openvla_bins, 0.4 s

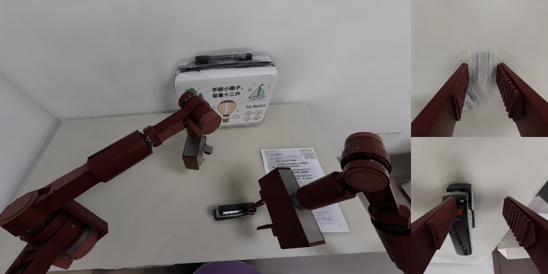R 156 232 476, -30 58 76, 14 81 -56, 50. L -26 83 640, 5 57 82, -16 82 -55, 29. Camera 588, -5 -57 -82

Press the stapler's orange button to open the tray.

127 128 129 128 128 128 139 128 129 129 128 128 128 79
